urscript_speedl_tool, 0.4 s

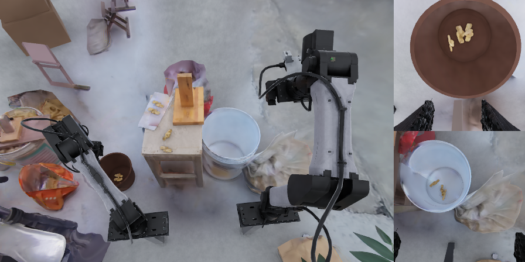R 253 522 444, -4 89 45, 100 -1 9, 94. L -508 982 453, 3 100 -3, 10 3 99, 43. Camera 834, -2 85 53, 100 2 0

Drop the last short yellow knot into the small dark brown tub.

speedl(in_tool([0.000, 0.000, 0.000, 0.00, 0.00, 0.00]), a=5) # right
rq_move(0) # right
speedl(in_tool([-0.001, 0.000, 0.000, 0.01, 0.00, 0.00]), a=5) # left
rq_move(138) # left
